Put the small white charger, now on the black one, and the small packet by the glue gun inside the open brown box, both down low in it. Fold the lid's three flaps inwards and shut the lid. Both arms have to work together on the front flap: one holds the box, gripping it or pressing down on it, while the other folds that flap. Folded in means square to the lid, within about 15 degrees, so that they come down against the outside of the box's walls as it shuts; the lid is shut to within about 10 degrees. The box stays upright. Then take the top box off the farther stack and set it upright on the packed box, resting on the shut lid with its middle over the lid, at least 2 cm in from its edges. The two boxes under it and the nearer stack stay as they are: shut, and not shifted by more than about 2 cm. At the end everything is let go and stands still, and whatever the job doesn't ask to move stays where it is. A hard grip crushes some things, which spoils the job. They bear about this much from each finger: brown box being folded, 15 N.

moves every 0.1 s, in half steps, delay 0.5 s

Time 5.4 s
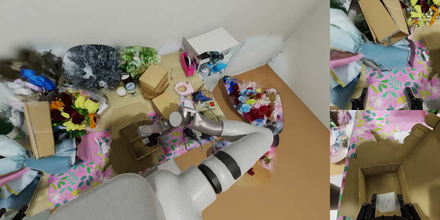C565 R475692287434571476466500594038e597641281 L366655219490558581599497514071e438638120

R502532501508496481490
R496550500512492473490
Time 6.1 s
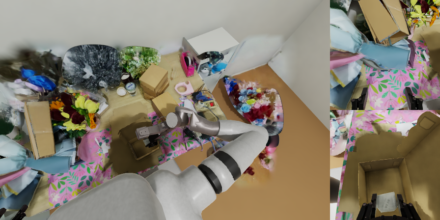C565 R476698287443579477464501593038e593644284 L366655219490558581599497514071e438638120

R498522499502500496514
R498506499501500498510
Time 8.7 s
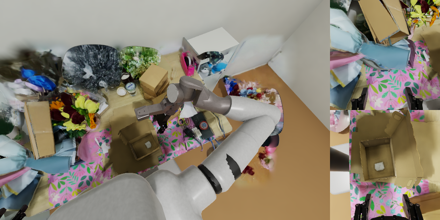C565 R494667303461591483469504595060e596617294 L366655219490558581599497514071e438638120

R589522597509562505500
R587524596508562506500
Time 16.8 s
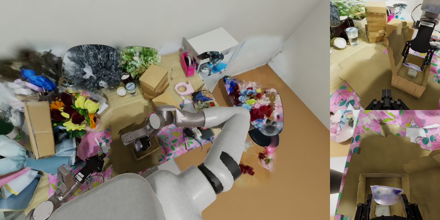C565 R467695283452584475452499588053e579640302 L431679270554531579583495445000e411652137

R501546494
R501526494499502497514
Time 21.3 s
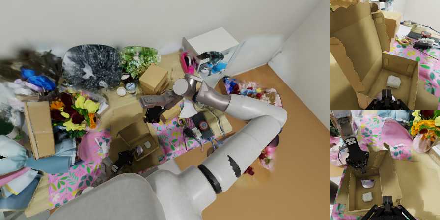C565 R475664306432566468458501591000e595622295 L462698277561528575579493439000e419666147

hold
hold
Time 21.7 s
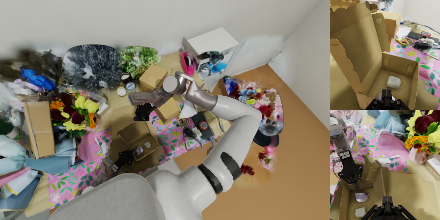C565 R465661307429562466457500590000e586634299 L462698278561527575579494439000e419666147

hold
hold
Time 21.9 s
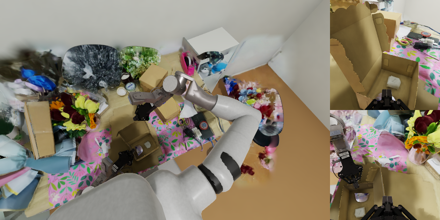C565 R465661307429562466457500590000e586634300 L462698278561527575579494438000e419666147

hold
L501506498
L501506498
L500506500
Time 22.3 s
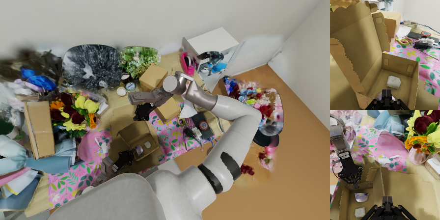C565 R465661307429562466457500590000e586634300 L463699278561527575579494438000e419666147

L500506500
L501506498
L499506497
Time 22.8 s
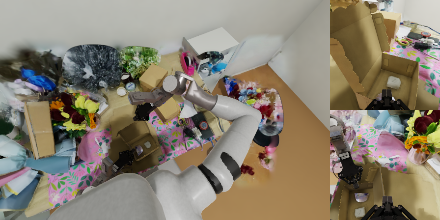C565 R465661307429562466457500590000e585634300 L463699278561527575579494438000e419666147

L499506497
L499504497
L499504497
L499504497
L499504497
L499504497
L499504497
L499504497
R495512497500496500500 L499504497
R489522494500490500500 L499504497
R496522482500492500500
R503516477500496500500
R513518471
R515518472 L499502497
R516524474
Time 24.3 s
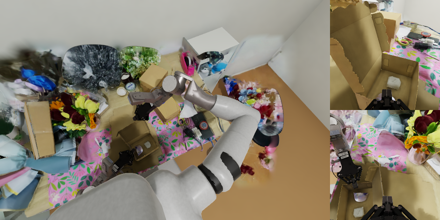C565 R464663307430562465455500589000e585635300 L463699278561527575579494438000e419666147

R513526480
R508518489
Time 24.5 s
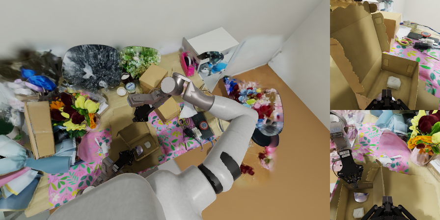C565 R463664306431562464454499589000e584636300 L463699278561527575579494438000e419666147

R504506493
R498490499
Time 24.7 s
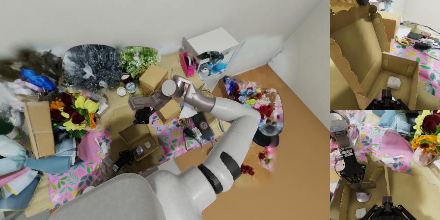C565 R465666303431562464453499588000e586635299 L463699278561527575579494438000e419666147

R496478503
R496480503
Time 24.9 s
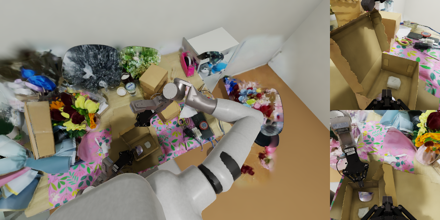C565 R466668301431562464453499588000e588634298 L463699278561527575579494438000e419666147

R499492502
hold
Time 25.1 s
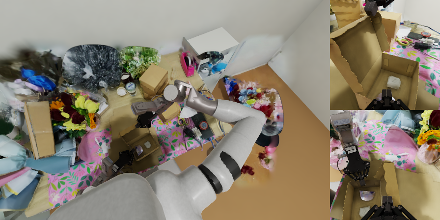C565 R466670300431563464453500588000e589634297 L463699278561527575579494438000e419666147

hold
hold
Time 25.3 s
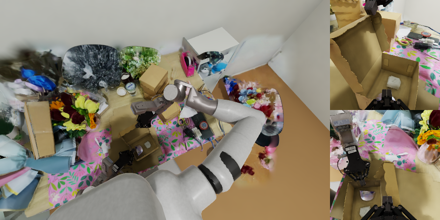C565 R466668301431563464453500588000e588634297 L463699278561527575579494438000e419666147

hold
hold
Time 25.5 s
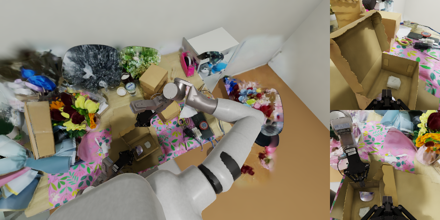C565 R466667301431563464453499588000e588634298 L463699278561527575579494438000e419666147

hold
R493506521 L497482494
R487510545 L495462488
R478516567 L470442475
R472520578 L449434464
R486536547500498500500 L445450466
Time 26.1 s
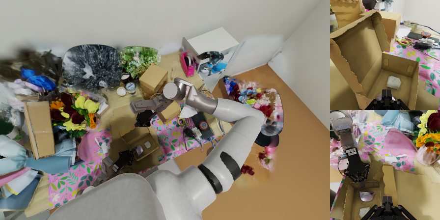C565 R466667301431562463453500588000e588634298 L463699278561527575579494438000e419666147

R502550513 L457462475
R521538477 L478478486
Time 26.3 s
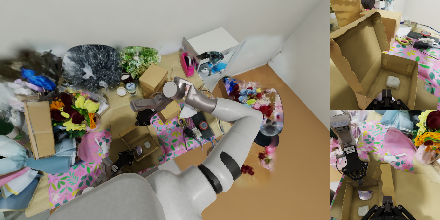C565 R465668304431563463453500588000e586635299 L462697277560528575579493439000e418665146

R532518458 L495488497
R543498437 L502490501
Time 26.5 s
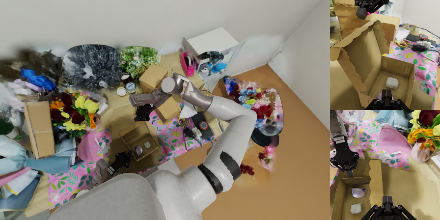C565 R463670311431563463453500588000e582638301 L459692274561527574579492439000e416662143

R550492423 L504490502
R554510416 L502490501
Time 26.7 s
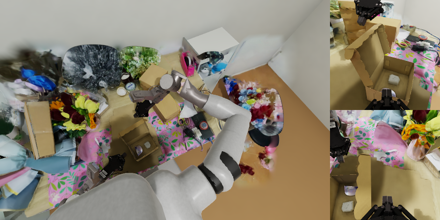C565 R462673315431562463452499588000e580639302 L453688271561528575579493439000e414657140

R554530416 L502492501
R550554423 L502494501
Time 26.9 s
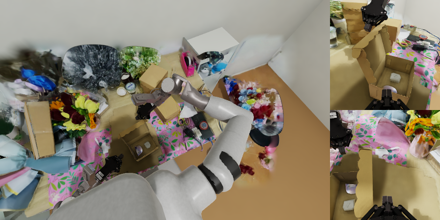C565 R465676312431562463452500588000e583638300 L451687270560528575579493439000e413655138

R548570431
R538576446
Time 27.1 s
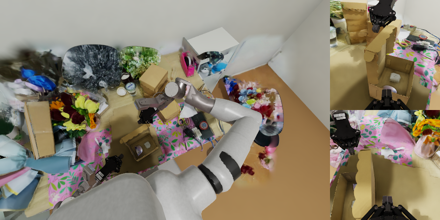C565 R469675306431562463452499588000e589634297 L451686269560528575579493439000e413655138

R528574460
R513556475
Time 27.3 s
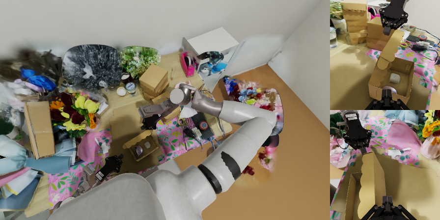C565 R473676298430562463452498588000e595626293 L451686270560528575579493439000e413655138

R508542486
R501520494
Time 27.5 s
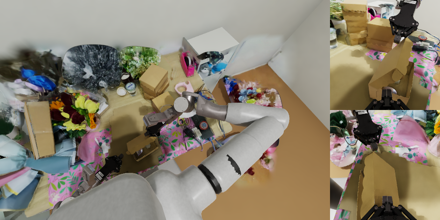C565 R478681291430562464452498588000e598618291 L451686270561528575579494439000e413655138

R499508497
hold
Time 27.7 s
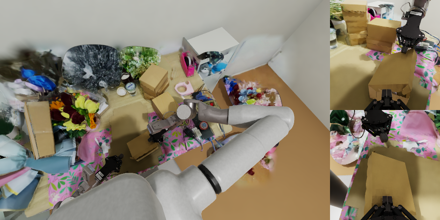C565 R481689286431563463452499588000e599616290 L452685270561527575579494439000e413655138

hold
hold
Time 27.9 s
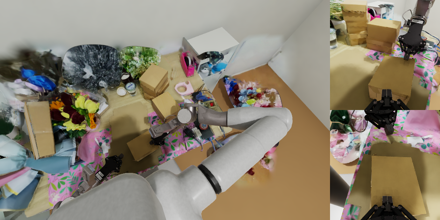C565 R483694284432563463452499588000e599618290 L452685270561527575579494439000e413655138

R506486510499506502540 L503498515498498499500
R512470520498508504540 L506494531496496498500
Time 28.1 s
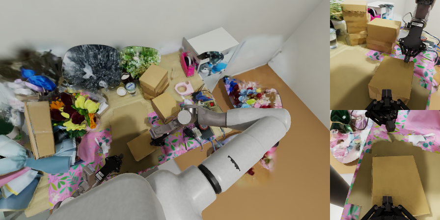C565 R483695284432563462452500588000e599619290 L452685270561527575579494439000e413655138

R524444540500512504540 L512484558494490494500
R528420558499518506520 L517478579492488494500
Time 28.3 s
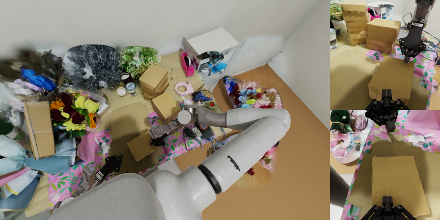C565 R483695284432563462452500588000e599618290 L452685270561527575579494439000e413655139

R539430584501520507507 L523470596492486494500
R542446600502518510500 L525468606490484493500
R545468615500518509500 L528468608489484492500
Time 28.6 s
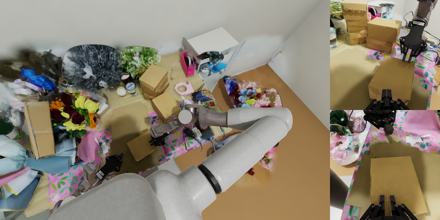C565 R483693285430561464454500589020e600615290 L452685271560528575579492439000e413657140

R543480623499516511500 L528468610490484493500
R540486625499516511500 L528470610496488495500
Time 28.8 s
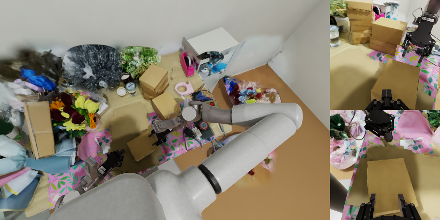C565 R485686290426559467459500591046e600606289 L453685278557530576581488443000e415662145

R536486624498516512500 L530476609499492497500
R535482625499516515500 L530484609504496500500
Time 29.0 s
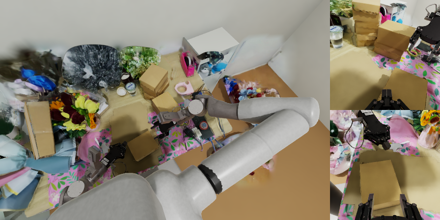C565 R489679298422555472466499594049e600596288 L455683287554532578584484449000e418670154

R535482625499516515500 L530488609509500505500
R535482625500516513500 L530498609515504510500
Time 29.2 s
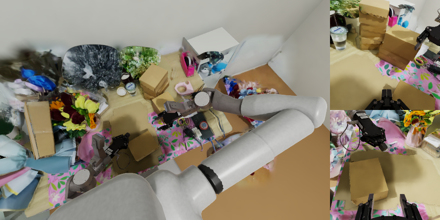C565 R493676310418552476471499596049e600593287 L458680298550535579587479455000e422676166

R534482627499516515500 L533500608520508513500
R530490627500520518500 L533510604524512515500
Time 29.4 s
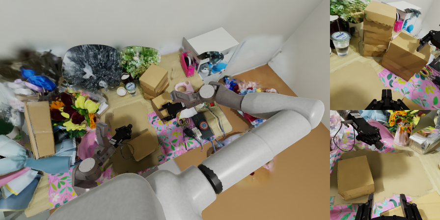C565 R497674323415549480476499597049e600597288 L460678309547536581588477459000e426680179

R524500629501524519500 L533512604529514518500e469468588
R518514616500524518500e451612519 L526516591525514518500e470464582
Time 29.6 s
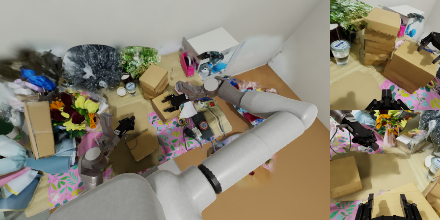C565 R502672338411543485483499599049e600605289 L464676323545534583589480459000e429681192

R511520610500526518500e441600521 L521516579520512518500
R506516578498520517500 L516508556514508512500
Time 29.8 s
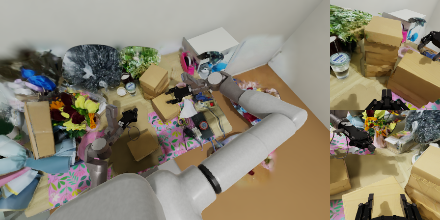C565 R505672347409540488487500599049e600611290 L466676331546530584589485457000e429680199

R502510551499512511500 L512508536508504506500
R499502527502506505500 L506504519
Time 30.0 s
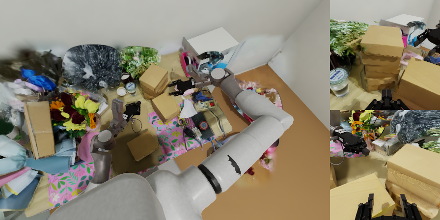C565 R509672360406535495494499600049e597622292 L470676342548523584587495451000e427678207

R498498508 L503504506e487490511
Le486492506
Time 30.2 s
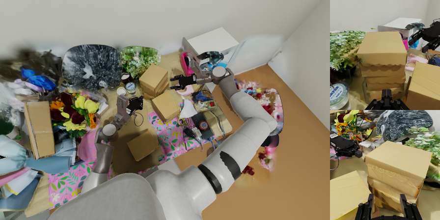C565 R511675375404528505505500600049e591634294 L473677353552518584584507447000e425674216

L497504501
hold
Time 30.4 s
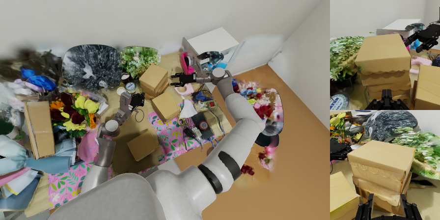C565 R512676379404525509509501600049e588638296 L474677356553516583583510445000e425672220

L497504501
hold
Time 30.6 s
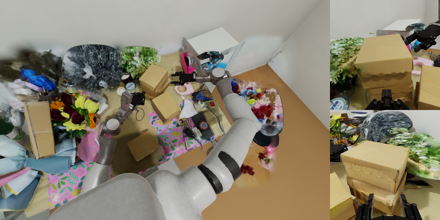C565 R511676381403524510511500599049e586639297 L475677357553515583583510445000e424671221

hold
hold
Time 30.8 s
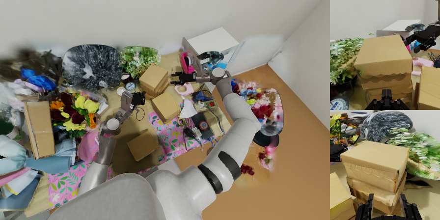C565 R511676381403524510511500599049e586639297 L475678357553516583583511445000e423671222

hold
R484498505 L504502509
R468498508 L511502517
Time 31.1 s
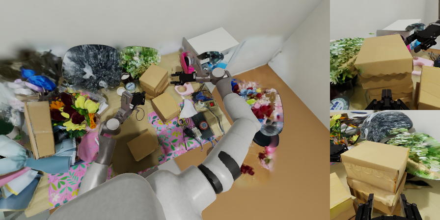C565 R511676381403524510511500599049e586639297 L474678357553516583583511445000e423671222

R458500507 L517500523
R453500507 L519500524e497480530
R464498499 L518500521e492478528
R475498491 L517502518
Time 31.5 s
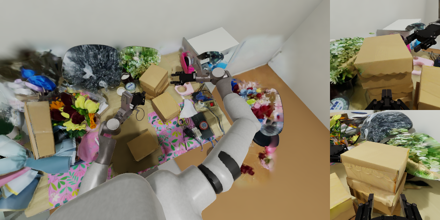C565 R511676381403524510511500599049e585639297 L474678358553516583583511445000e424671222

R482502486 L517500511
R485504485 L515498506
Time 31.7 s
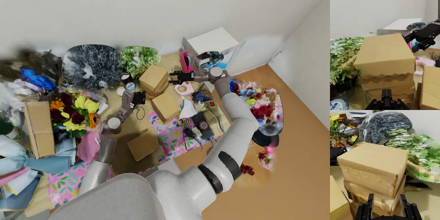C565 R508676382403524511511500599049e584640298 L475679360553516583583511446000e424670224

R488504484 L515496501
R488504484498494499500 L516496500e494492508
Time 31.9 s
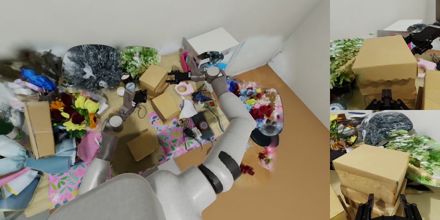C565 R504676383403524511511500599049e583641298 L477679362552516584583511446000e424668226

R488504484498494499500 L514496499e492492507
R488504484499494502500 L515496497
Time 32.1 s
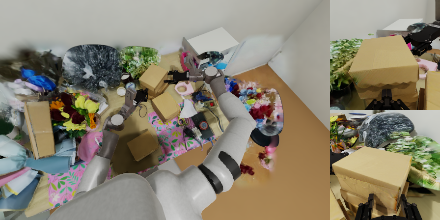C565 R502675383403523511511500599050e583641298 L478679364552516584583511446000e424667228

R489506483499494502500 L514496496
R487506482497494501500e501496503 L514496496
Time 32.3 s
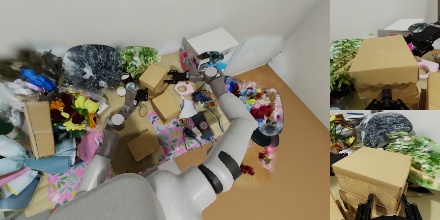C565 R501675383404524513513499599051e584641298 L478679364552516584584511446000e424666229

R486506484498494499500e501494503 L514496496
R488508484498494499500 L515496497
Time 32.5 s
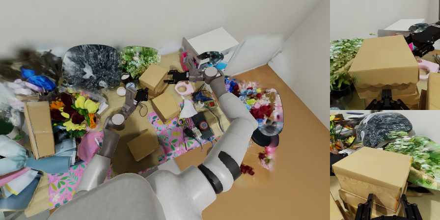C565 R502675383404524513513499599052e584641298 L478679365551516584584511447000e424666229

R488506484 L515496497
R489508483 L515496497
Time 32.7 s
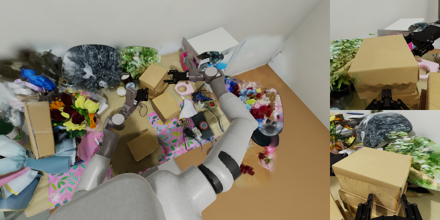C565 R502675383404524513513499599052e584640298 L478680365552517584584511446000e423666230

R489508483 L514496496
R487488482 L514476496
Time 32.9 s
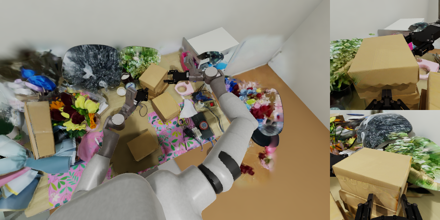C565 R502675383404523512513500599052e584640298 L478680365551517584584511447000e423666229

R487468482 L514458494
R481468456 L505452469
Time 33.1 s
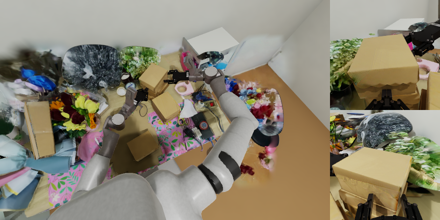C565 R501675383404524512513499599052e584640298 L478680365551517584584511447000e423666229

R474482430 L499460443
R469504397499494497500 L489482415e447520433
R466510380499494497500 L486488399e444522418
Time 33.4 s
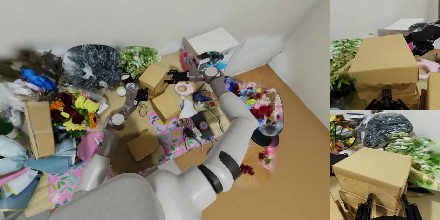C565 R501674383404524512513500599052e584639298 L478680364551517584584511446000e423666229

R467518371496494495500 L483496391502506501500
R468518372496494495500 L484496390501506498500
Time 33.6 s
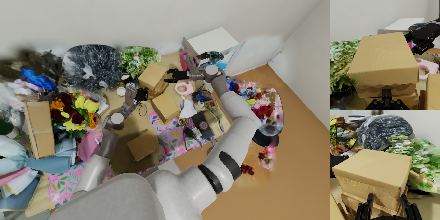C565 R500669381403523513513500599052e588636296 L478675362552517584584512446000e421666227

R470520369496494495500 L483496391
R474522370493494496500 L485496392
